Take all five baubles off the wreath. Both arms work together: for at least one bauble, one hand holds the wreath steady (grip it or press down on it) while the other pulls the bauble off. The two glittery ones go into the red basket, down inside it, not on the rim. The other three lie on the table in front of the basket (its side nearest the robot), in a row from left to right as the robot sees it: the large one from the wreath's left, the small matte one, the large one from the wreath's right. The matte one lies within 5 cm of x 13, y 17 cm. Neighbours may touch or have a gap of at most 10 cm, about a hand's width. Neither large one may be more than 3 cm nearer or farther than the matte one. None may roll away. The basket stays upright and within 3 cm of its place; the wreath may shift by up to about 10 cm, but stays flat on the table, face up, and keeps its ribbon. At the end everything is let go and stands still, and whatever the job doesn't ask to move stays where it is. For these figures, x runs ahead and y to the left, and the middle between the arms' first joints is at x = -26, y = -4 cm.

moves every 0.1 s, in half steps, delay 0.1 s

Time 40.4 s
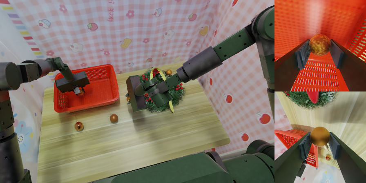C560 R484679339468592524521532408036e571558325 L414698364497600507408500460038e426567299

R350566431472522514490e416654558
R370558432472526512490e427648538
R392552437473528510490e435638521
R415546444474526506490e447620508
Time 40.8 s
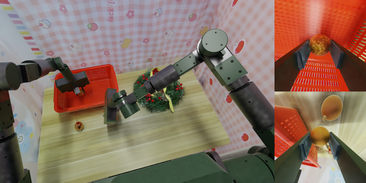C560 R454691327462592514501515401036e554588336 L414698364497600507408500460038e426567299

R437536456479522503490e459598500
R457526465483516502490e472572497
R476516480489510502490e484542496
R492508492496504501490e492516498
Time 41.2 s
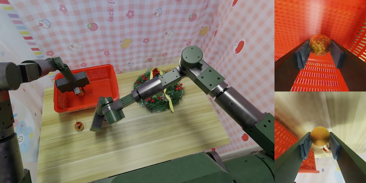C560 R442698318461592506487501401036e547606337 L414698364497600507408500460038e426567299

R499502498
hold
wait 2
R498510500 L500504498
R498518500 L500510498
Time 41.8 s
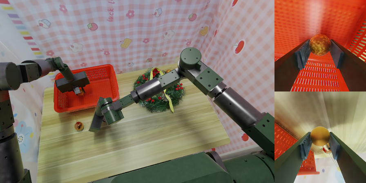C560 R441699318461592506485500401036e546608337 L414698364497600507408500460038e426568299

R500522500 L500512500
R500522500e501534504 L500512500
R500522500e501540506 L500512500
R500522498 L500512500
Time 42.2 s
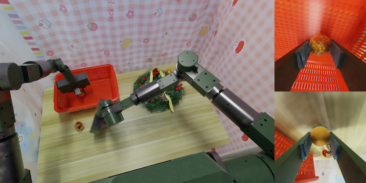C560 R441703317461592506486500401036e546612337 L414700364497600507408500460038e426569299

R500516500 L500510500
R500510498 L500508500
R500504498500500500528e501520502 L500504500500500500526
R500502500500500500528e501518502 L500502500500500500526
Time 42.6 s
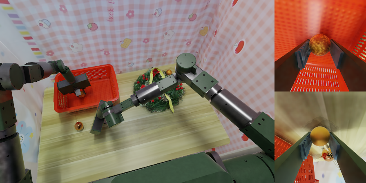C560 R441706318461592506485500401041e546616338 L414702363497600506408500460043e426570300

R500500500500500500517 L500500500500500500515
hold
hold
hold
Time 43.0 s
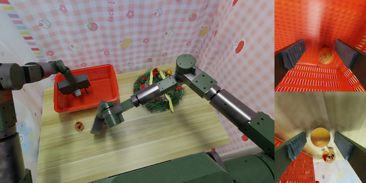C560 R441706318461592506485500401063e546618338 L414702363497600506408500460064e426570300

R500488500 L500488500
R502476500 L500478500
R502482500 L500482500
R504482501e507508506 L500482500
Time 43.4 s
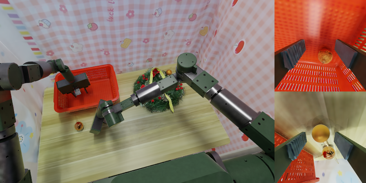C560 R441703318461592506485500401063e546616338 L414700363497600507408500460064e426569299

R506476499e509508506 L500478500
R504484499 L500482502
R507486498 L500482500
R513480497 L500478500
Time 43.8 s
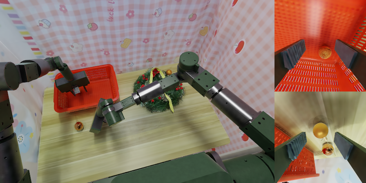C560 R442700317461592506485500401063e548617339 L415696364497600507408500460064e426567298

R509486498 L500484500
R504494501e503508503 L500494500
Re501512502
hold
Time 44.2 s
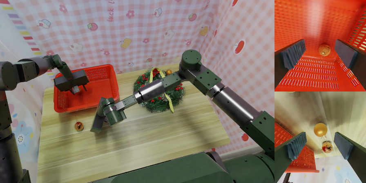C560 R444697317461592506485500401063e549616340 L415694364497600507408500460064e426565297

hold
hold
R504498501e500490500
R514492501500504500500e504458499
R529482507502508499500e509418496
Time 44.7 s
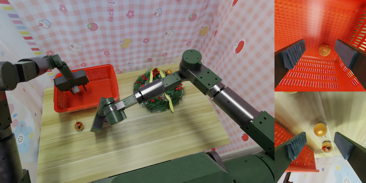C560 R444696317461592506485500401063e550613340 L415694364497600507408500460064e426565297

R549476518503512497500e515384487
R573472532503520495500e525354475
R593468551503528495500e531338456
R609460569503538495500e538332437
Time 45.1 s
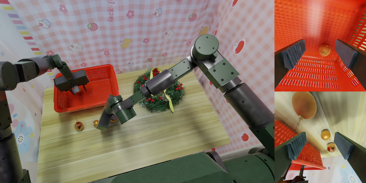C560 R457692321464593511472501404063e554588336 L415694364497600507408500460064e426565297

R620448584505546497500e542338420
R617436588506550501500e543356407
R613428585505552505500e542372401
R597428575504548507500e539400407
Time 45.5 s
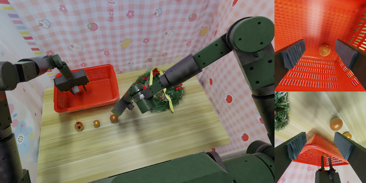C560 R481681337471593524441502419063e562557320 L415694364497600507408500460064e426565297

R575440557504538509500e530428425
R545460534504522507500e520458453
R518484512501508502500e509484481
R503496503
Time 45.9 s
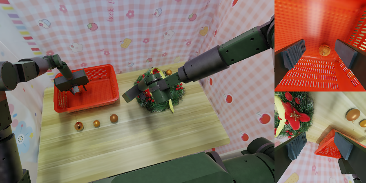C560 R495671347473591533424501435063e568543306 L415694364497600507408500460064e426565297

hold
hold
hold
R522498536495518505500e517502516
R589500624484564517500e561510556
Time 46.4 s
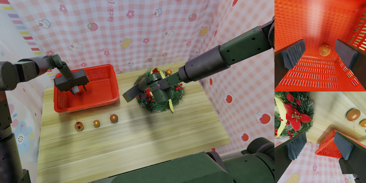C560 R495671348473591532422499437063e570543308 L415694364497600507408500460064e426565297

R681516706473614528500e613524595
R755548722466638531500e641542608
R666538622480580516500e586530562
R653544582483566512500e573530546
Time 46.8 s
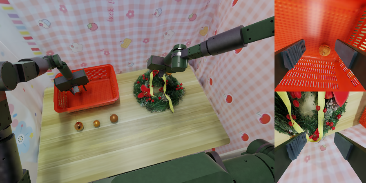C560 R532675386482593533403478509063e589548323 L415694364497600507408500460064e426565297

R644544570485566513500e568530541
R593530539491536504500e539518524
R511506505
hold
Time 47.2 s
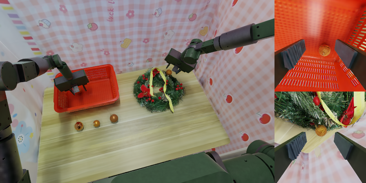C560 R554682396487595530413475542063e600552330 L415694364497600507408500460064e426565297

hold
hold
L515494499500506502500e505496497
L556482497500526502500e511484488
L604462494501550502500e518470476
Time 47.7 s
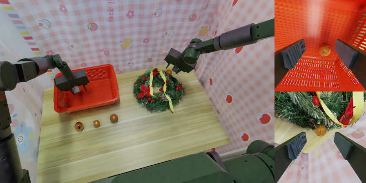C560 R554682396487595530413475542063e600552330 L417693363497600506406499465064e427564296

L636444490502566507500e523460466
L652434483506576510500e526456461
L649428480509578513500e526456459
L628430481513570513500e522462460
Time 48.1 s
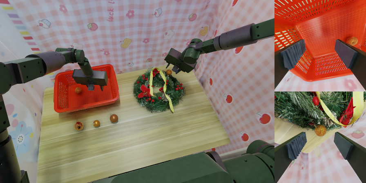C560 R554682396487595530413475542063e600552330 L446681361496599511401494513064e431557290

L603442482512558511500e518470467
L562464488508534508500e511482480
L524486495503512503500e504494493
L504496499
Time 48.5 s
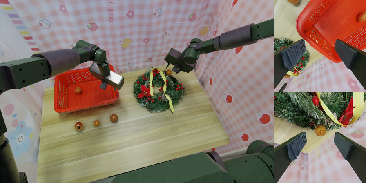C560 R554682396487595530413475542063e600552330 L465671358494598520412485546064e435551284

hold
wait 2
L516508500500504500500e502508507
L563528497498514500500e510530525
L620552490499524498500e522556546
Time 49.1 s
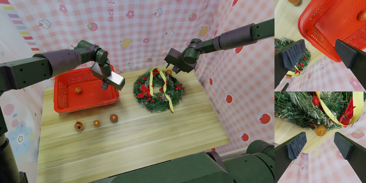C560 R554682396487595530413475542063e600552330 L468672358495598520414485549064e436553285

L668564479499530494500e531580559
L698564465499532487500e536596562
L704552457498526481500e538602556
L686534454499520479500e536596546
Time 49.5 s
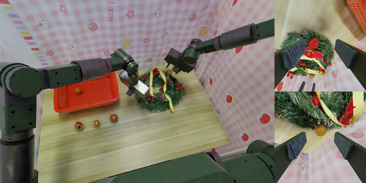C560 R554682396487595530413475542063e600552330 L504683353506598520425491565064e441568296

L648518460498514481500e529578532
L591510473499506487500e518550519
L533504490e506520508
L504500499
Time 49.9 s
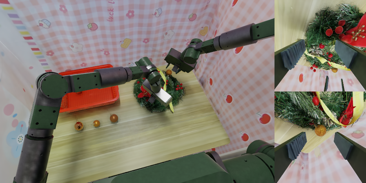C560 R554682396487595530413475542063e600552330 L530687346518597519430499571064e447582302

L500500500
hold
hold
R499512504 L500512500500500500460
R496524507 L499522498500500500460
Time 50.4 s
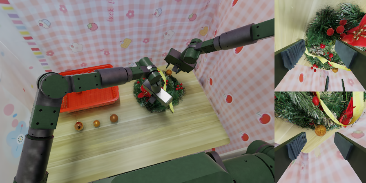C560 R554683396487595530413475542063e599553330 L530687346518597519430499571056e447583303

R499518504 L499516498500500500461
R499516504 L500516500500500500480
R496522507 L500524500500500500492e493526511
R499518504 L500516498e491524512
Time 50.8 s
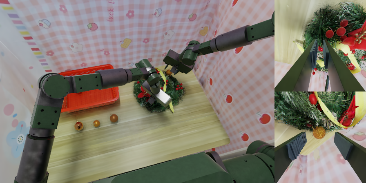C560 R552686397486595529413475541063e597555332 L530691346518596519430499571011e447585303

R499518504 L501516496
R496522507 L500524500
R497516503 L500516500
R499516506 L500516500
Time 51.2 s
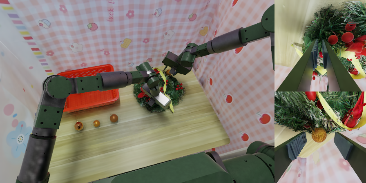C560 R552690398487595529413475541063e595558334 L530695346518597519430499571009e446589305

R498524508 L500524500e496526509
R499518504 L500518498e491524510
R497516503 L500516498
R496522507 L500522500
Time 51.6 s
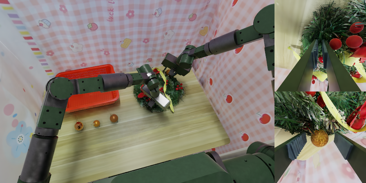C560 R552694399487595529413475541063e593560336 L530698346518596519430499571009e446592306

R499516506 L500516500
R500506500500500500460 L500506500
R500500500500500500460 L498504500
R500500500500500500473 L498504500
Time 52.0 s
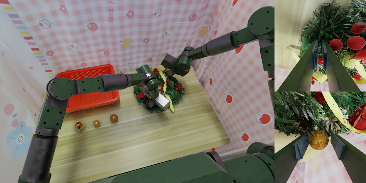C560 R551697400487595529413475542043e592562337 L530699347519596519429500571008e446594307

R500500500500500500484 L500504500
R500500500500500500484 L500504500
R500500500500500500484 L498504500
R504488499 L498504500
R507478498 L500504500
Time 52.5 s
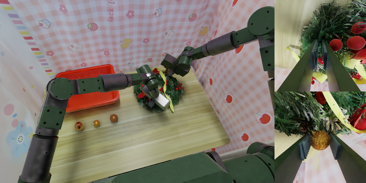C560 R551696400487595529413475541037e592562337 L530699347519596519429500570008e446594307

R504484499 L498504500e490518506
R502482499 L498504500e490520508
R502476499 L498506500
R500482500 L498504500
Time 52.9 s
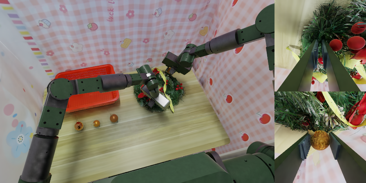C560 R553692400487594530413475541037e595559335 L530699347519596519429500571008e444596308

R500482500 L500504498
R502476500 L498504500
R502484500 L498504500e493514504
R500482500 L498504500e492518506
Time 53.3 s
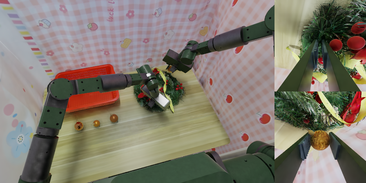C560 R553688400487594530413475541037e597557334 L530699347519596519429500571008e444596308

R500476498 L498506500
R500482500 L498504500
R498490500 L498492500
R499490498 L500482500
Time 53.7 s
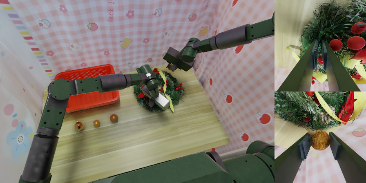C560 R553684400487594530413475541037e599555332 L530699347519596519429500571008e443598308

R499488498 L500478500
R499488498 L498476500e489500502
R499492498 L500486500e491506504
R499492498 L500488500
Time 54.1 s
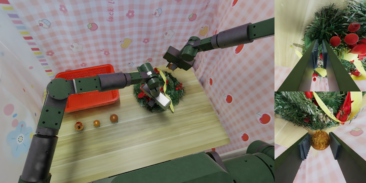C560 R553682400487594530413475542037e600554331 L530696346518596519430499571008e443597308

R499492498 L500484500
R499492498 L500484500
R498494500 L500484500
R498494500 L500486500
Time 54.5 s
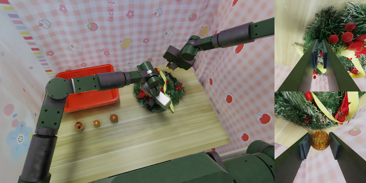C560 R552681399487594530413475542037e600554331 L530693346518597519430499571008e442596308

R499494498 L500486500
R499494498 L500488500e493506502
R499490498 L500482500500500500537e491504502
R497488495 L500478500498500500537
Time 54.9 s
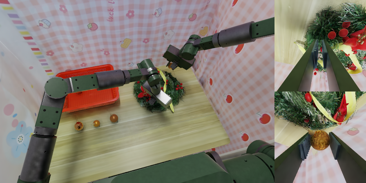C560 R552679399487594530413475542037e600553330 L530690345518597519430499571016e441595308

R495486495 L500474500500500500521
R495486495 L500474500
R497490497 L500484500
R500498498
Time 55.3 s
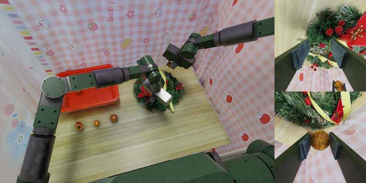C560 R551677398487594530413474542037e601551329 L530685346518597519430499571045e440594308

hold
hold
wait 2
L470500497498500508500e495484497
L389496490495502530500e486438482
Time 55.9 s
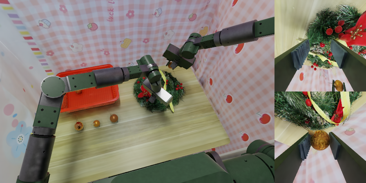C560 R551677398487594530413475542037e601551328 L529685346517597519430499571045e440591307

L297478480487498552500e479388460
L241444466481488563500e474358436
L239412447476478556500e474356422
L287404438478474542500e478378421
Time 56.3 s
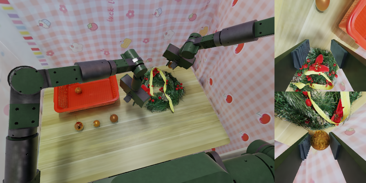C560 R551676398487594530413475542037e601551328 L486678339480598506430481569045e436571299

L371430454486480523500e487424443
L453470480496492507500e493470476
L493494496
hold
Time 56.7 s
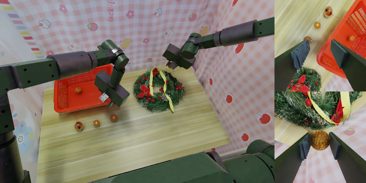C560 R551676398487594530413475542037e601551328 L462666331465594495426476563045e433556288

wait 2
L493498496498498500500e501496496
L469492491498496501500e503478480
L443482482498490501500e504456460
L422472473498484500500e502440439
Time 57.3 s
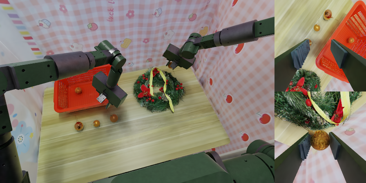C560 R551676398487594530413475542037e601551328 L458666329465593492425477562045e433553285

L409462466501478496500e503430420
L406454463506470491500e504426406
L412448464512466484500e506430399
L421444469517464481500e504438396
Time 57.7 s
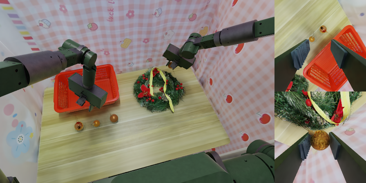C560 R551676398487594530413475542037e601551328 L439658322471595488414480547045e434539269

L434444474521464480500e505448401
L449452480521470480500e505460411
L468462488518476484500e504474433
L481476493513484491500e502484457
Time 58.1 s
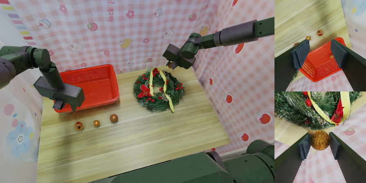C560 R551676398487594530413475542037e601551328 L426648316487599496403488523045e435529250

L493490496505494497500e500494482
hold
hold
hold
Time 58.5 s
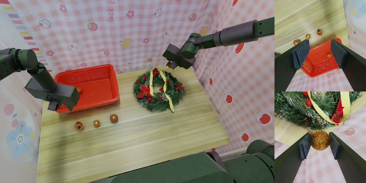C560 R551676398487594530413475542037e600552329 L425646316490599500402490518045e435528246

hold
R477500501502492499490e487504503
R419500505508470494490e462518513
R343500501512442486490e429540528
R285502487516426485490e407558535
R245502465520418486490e389574533
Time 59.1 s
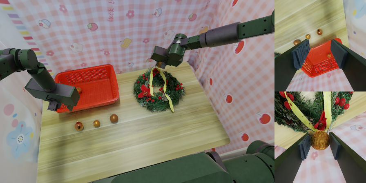C560 R528676398484593532403479512037e590557332 L425646316490599500402490518045e435528246

R236498444521418489490e385584526
R252496428520426493490e389586516
R290494425517438498490e404578506
R343492433513456499490e426564499
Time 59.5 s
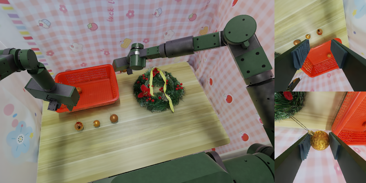C560 R475674387471590534412489454037e569573337 L425646316490599500402490518045e435528246

R409494458506476499490e455540497
R467500484502492500490e484516498
R495502497
hold
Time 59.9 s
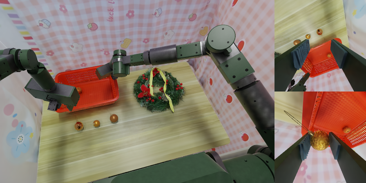C560 R458673379465588532421491440037e559581337 L425646316490599500402490518045e435528246

hold
hold
R481508493500494500490e493520504
R440530477498482501490e474566514
R403558460495472505490e456618520
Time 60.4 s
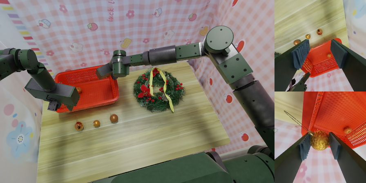C560 R456675379465588532423492437037e558586337 L425646316490599500402490518045e435528246

R390584451492470506490e445654514
R413596459491476504490e447658498
R441598461489484502490e456638487
R473568475492492500490e475586486
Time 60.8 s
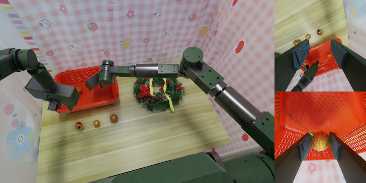C560 R436691371457588520437486424037e549612339 L425646316490599500402490518045e435528246

R491530487e488536491
R497506497
hold
hold
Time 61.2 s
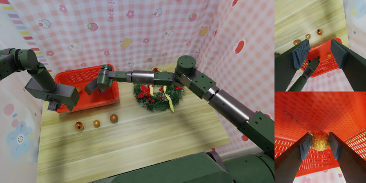C560 R434698368456588516439484423037e546622338 L425646316490599500402490518045e435528246

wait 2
R500508500
R500514498
R500518498
R500518500
